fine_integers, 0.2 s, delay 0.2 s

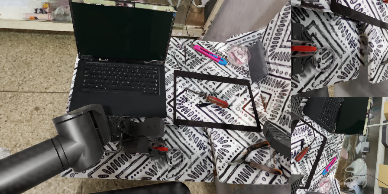R 267 -337 305, 79 22 -57, 26 -96 -1, 108. L 262 -111 19, -10 -64 -76, -99 14 1, 26. Camera 156 29 685, 41 -15 -90, -12 -99 11
26734,-33744,30541,-26521,-3497,-13843,10780,26183,-11109,1911,16703,-19170,6029,2561

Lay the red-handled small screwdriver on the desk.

26734,-33744,30541,-26521,-3497,-13843,10780,26105,-11107,3480,16696,-19187,6000,0
